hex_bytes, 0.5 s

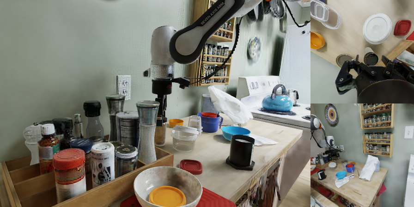R 28 206 691, 1 100 -3, -16 -2 -99, 87. Camera 292, 1 19 98, 100 -3 0

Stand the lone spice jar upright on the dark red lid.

7FF80B8067FD7E67FC011
